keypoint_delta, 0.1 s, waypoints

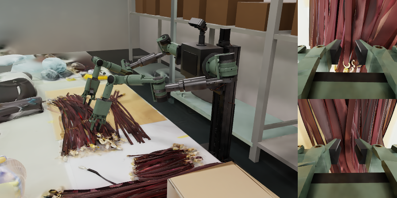R -482 785 2061, -34 93 -12, -87 -36 -35, 27. L -338 787 1618, -34 93 -10, 78 35 52, 27. Camera 864, 0 34 94, 100 0 0

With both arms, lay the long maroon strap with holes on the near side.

R500500500504502502496499499 L499500499505503503497500499
